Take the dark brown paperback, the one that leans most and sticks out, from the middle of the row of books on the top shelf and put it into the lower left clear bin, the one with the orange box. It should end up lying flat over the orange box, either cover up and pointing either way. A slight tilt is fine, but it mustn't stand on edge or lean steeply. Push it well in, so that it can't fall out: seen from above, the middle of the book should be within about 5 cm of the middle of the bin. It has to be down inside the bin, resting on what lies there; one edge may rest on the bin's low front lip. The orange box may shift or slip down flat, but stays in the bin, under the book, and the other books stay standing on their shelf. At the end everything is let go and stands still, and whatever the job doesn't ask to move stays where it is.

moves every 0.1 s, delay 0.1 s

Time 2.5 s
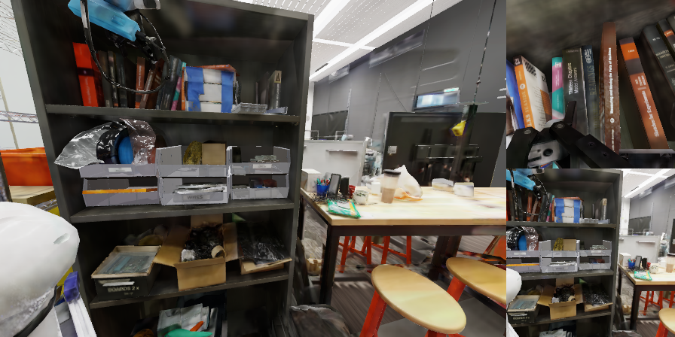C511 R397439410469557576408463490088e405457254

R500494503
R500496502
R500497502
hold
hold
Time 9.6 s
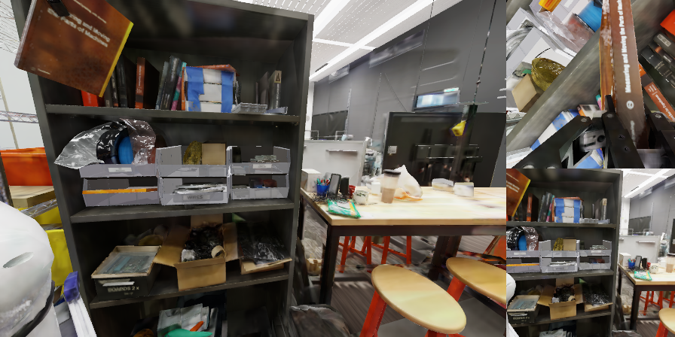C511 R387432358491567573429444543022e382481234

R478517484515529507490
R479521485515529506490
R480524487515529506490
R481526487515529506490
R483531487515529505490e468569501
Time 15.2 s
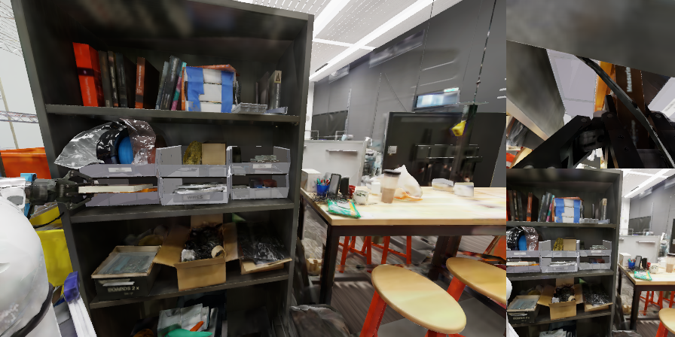C511 R357548399554521582498403526022e355530233

R505497502
R505497502
R505497502
R505497502
R505498501501501499538
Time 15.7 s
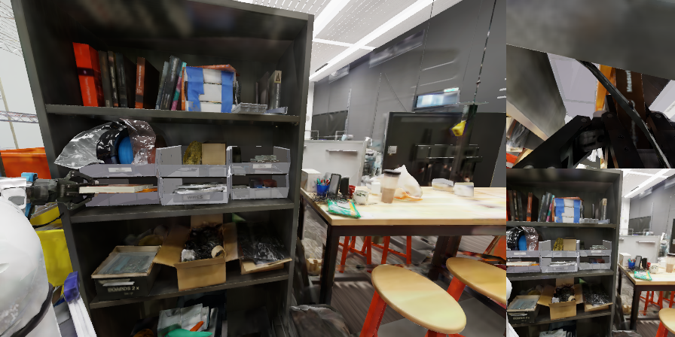C511 R358548399554521582499403525022e355531233

R504500501501501499538
R502500500500501500538
R501503498499500501528
R498504483498500501519e514500486
R496503467497500502509e527500475
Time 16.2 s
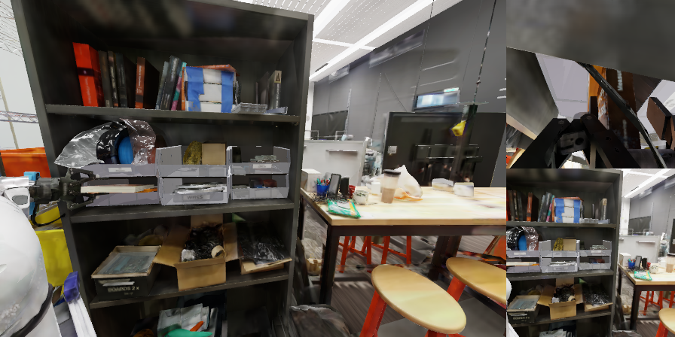C511 R359546400554517582498403522056e356535233

R504498452497500501500
R513493440497499501500
R526491440497498501500
R537492444496498500500
R544494453496497500500
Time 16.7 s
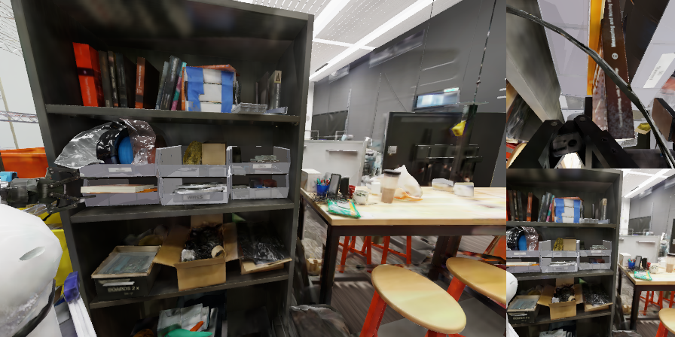C511 R360543386553517583497402522060e369537223

R547496461495497499500
R536500474495499499500
R525504483495500499500
R515507491496501499500
R510509495496501499500
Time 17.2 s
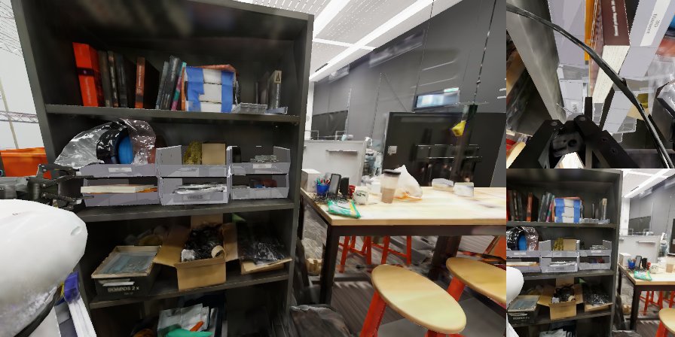C511 R370539375550518585497403522060e388537213

R508509497496502498500
R507509496496502498500
R506509496496501499500
R504509497496501499500
R502508497497500500500
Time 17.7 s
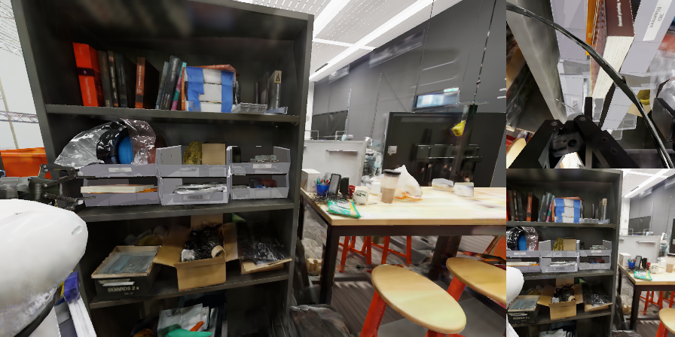C511 R372539375551518584496403523060e389537213

R501506498
R500504498
hold
hold
hold
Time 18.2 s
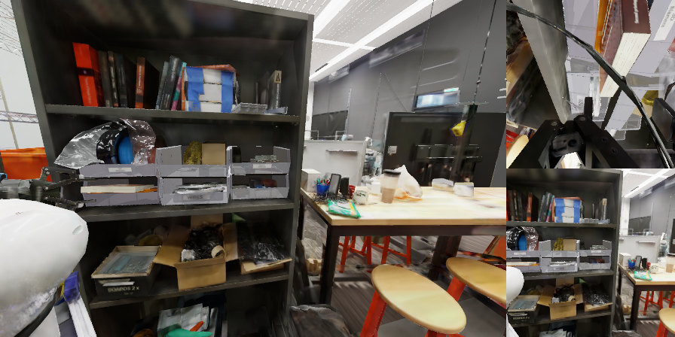C511 R372541374551521583495404527060e389534213

R499498501
R500498501
R500498501
R500498501
R499498501
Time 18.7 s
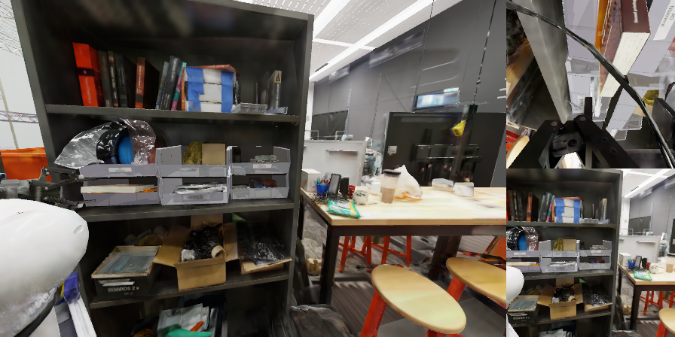C511 R372541374551521583496404526060e390533212

R499498501
R499498501
R499498501
R499498501
R499498501
R499498501
R499498501489495481460
R499498501478491462460
R499501501467487447460
R499507501460486442460e501437504
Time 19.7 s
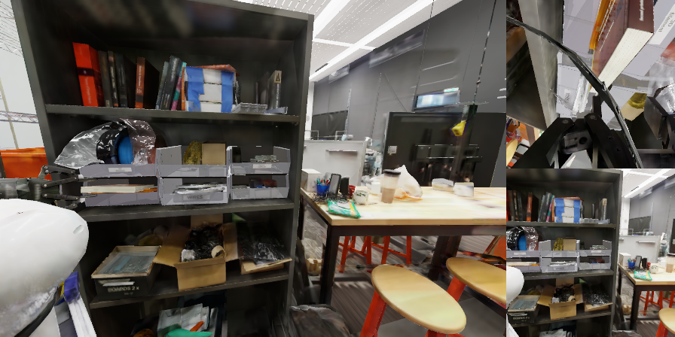C511 R372538374552516584474410534041e390531213

R499512501457486439464e502428506
R500516500454486439474
R501520500453487438485
R501520499453486438495
R501521507465489456500
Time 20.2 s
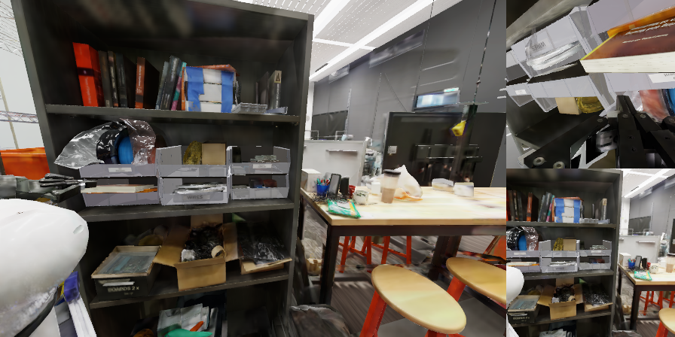C511 R372537375553514584417487554000e389513214

R501523514477493475500
R500524521486496488500
R499522527492498494500
R496521531494498496500
R491521533496498497500
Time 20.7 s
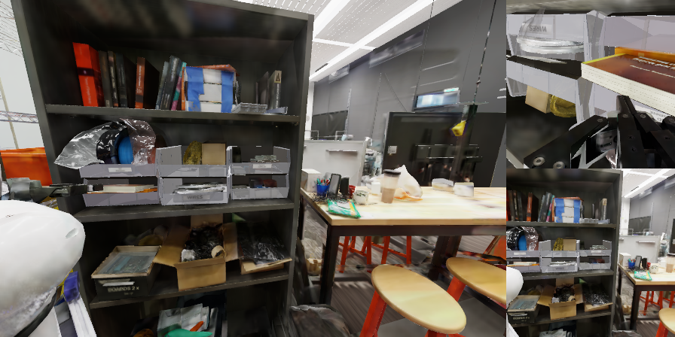C511 R373541380551518584414513549000e384505219

R486521535496498498500
R483522536497498499500
R482520539497497500500
R482519541498495501500
R500500500500500500500
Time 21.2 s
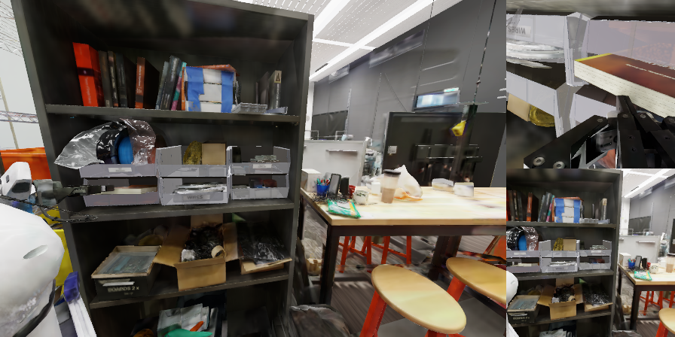C511 R371545391550518585413515548000e368506227

R500500500
R502498496
R501499496
R501499496
R501499496
R501502498
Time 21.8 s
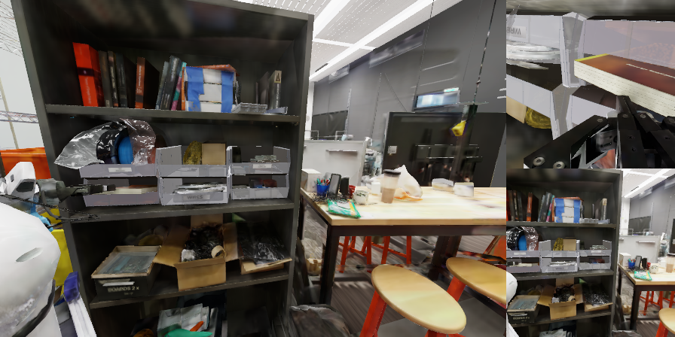C511 R371545392549519585413515547000e367506228

R499506500499500500500
R498509503
R497511506498499500500
R495513509
R494513512498498500500
R492513515498497501500
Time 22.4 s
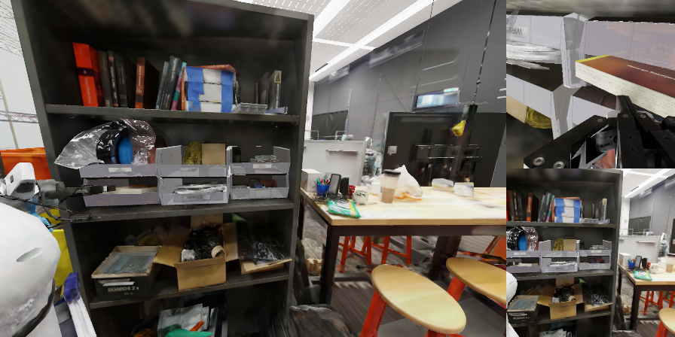C511 R371546392550518585413516547000e366506228

R490512517498497501500
R489511518498497501500
R488511519499497501500
R487510520499497501500
R487509520499496501500
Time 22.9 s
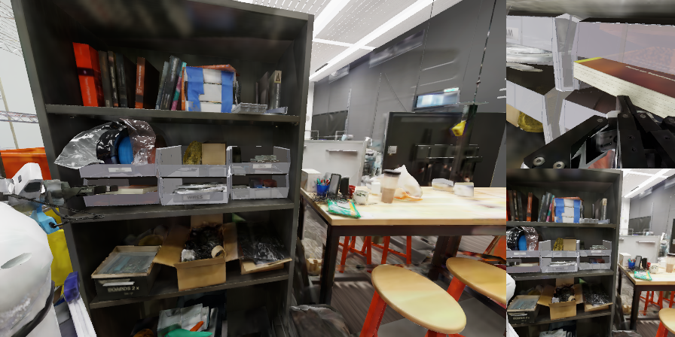C511 R370547396548519585412516546000e362506231

R487509520499496501500
R487508519499496501500
R488508519499497501500
R488508520499497501500
R488507520499496501500
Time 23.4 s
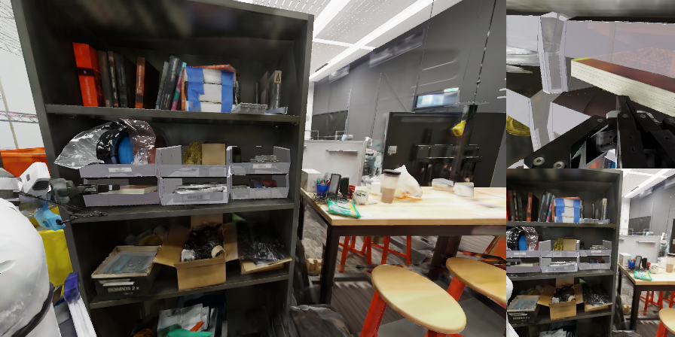C511 R368548400546520586411515544000e358507235

R488507520499496501500
R488507520500496500500
R488507520500497500500
R490507517e484502517
R490506517
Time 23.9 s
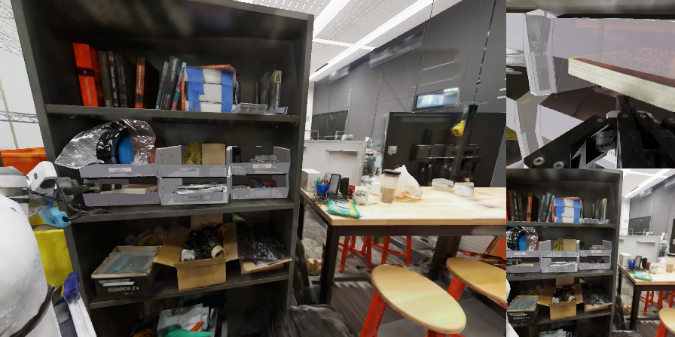C511 R366548404544521587410515542000e354507239

R490507516499497501500
R490507515499497501500
R490507516499497502500
R490507517499497502500
R491508516499497501500
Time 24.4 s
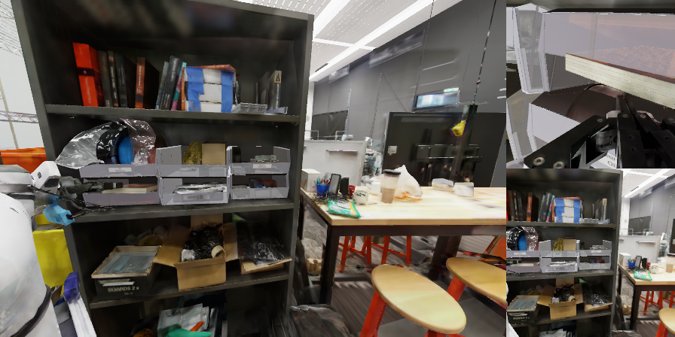C511 R365547407543520588410515541000e352507241

R493507513
R494507509
R494507507
R494507505
R494507505
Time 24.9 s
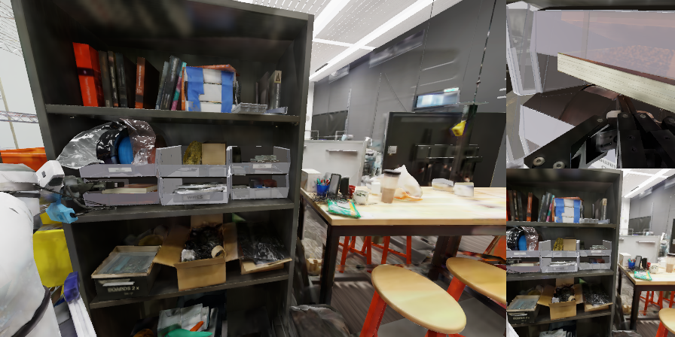C511 R364548409543520588410515540000e350507244

R496505505
R497505504
R498505503
R499504502
R499504501
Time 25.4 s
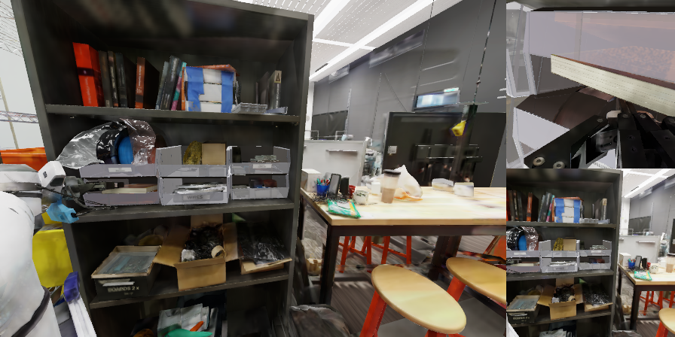C511 R364548410542521589409514539000e349508245

R499504501
R499504501
R499499499499499500540
R500494498499499500540
R499492495499499500540
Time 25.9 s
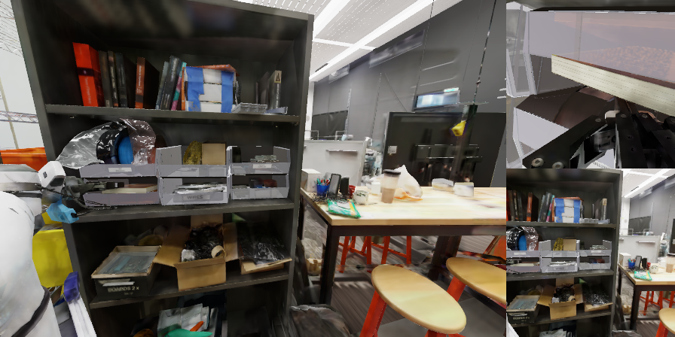C511 R363548410541520589409514539013e350508244

R499491491499500500540
R496491479499500500540
R493489467499500500540
R491483449499500500540
R492479435498501500536
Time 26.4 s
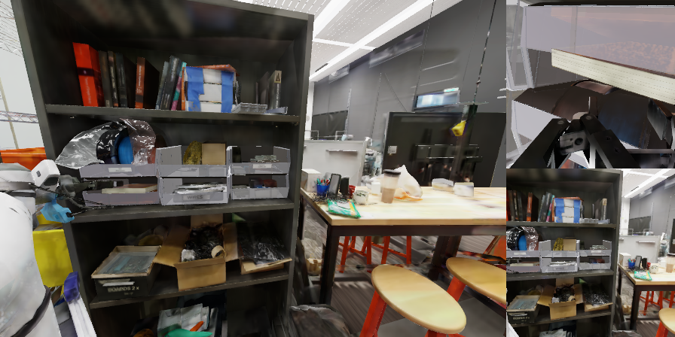C511 R361546407540519590409514538057e353507241

R493473427497501501526
R492471425495501501517
R496474433494501501507
R496478443493501501500
R504490463493502501500
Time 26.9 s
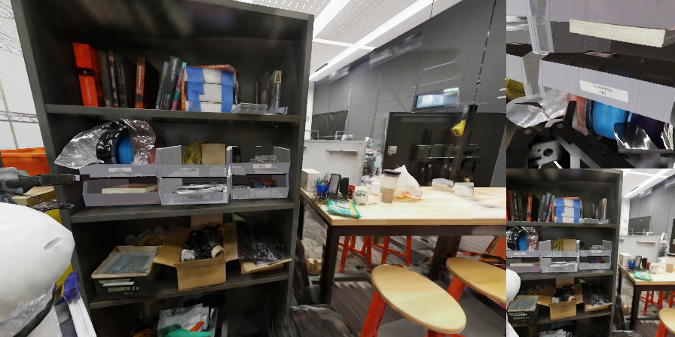C511 R353533384539515591408512537088e377503223

R510499480493503500500
R514506493493504500500
R516509498493504499500
R515508498493504500500
R514508497493503500500
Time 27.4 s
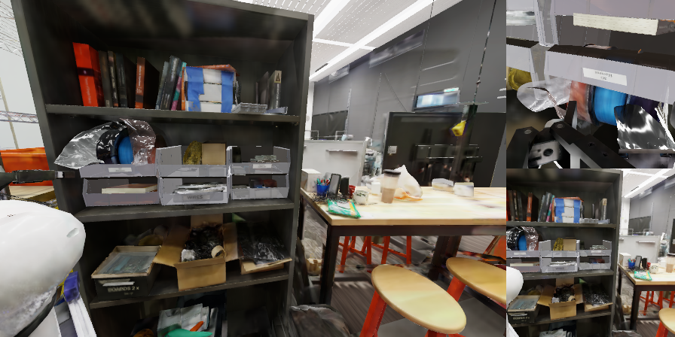C511 R352530378539516591408512537088e387501219

R510507497494503500500
R506505497495501500500
R502504496
R500502496
R500500497
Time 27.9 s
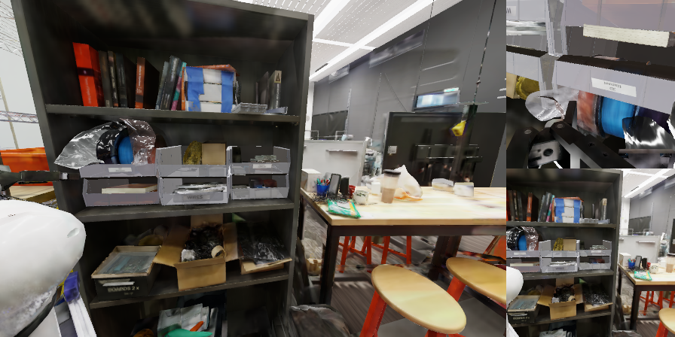C511 R355532378541522588409514539088e387499220

R500499498
R500498500
R500498501
R500497501
R500497501
R500497501
R500497501
R500498501
R500498501
R500498501
R500498501
R500498501
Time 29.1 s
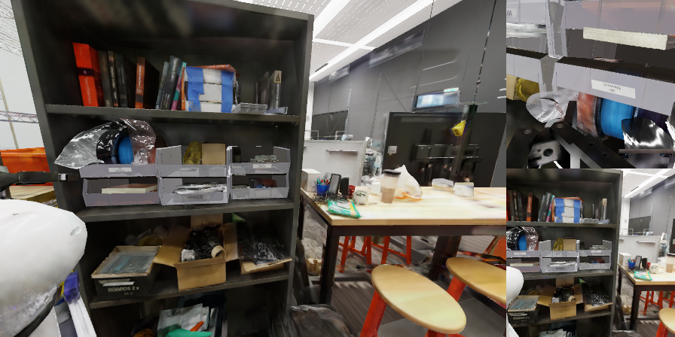C511 R355532377541522589409514538088e389498219

hold
hold
hold
hold
hold
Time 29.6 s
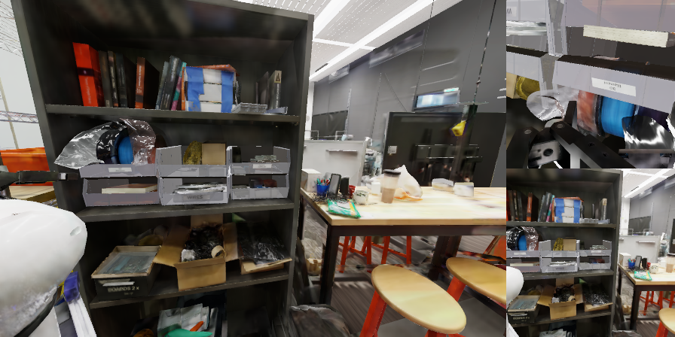C511 R355532377541522589409514538088e389498219

done
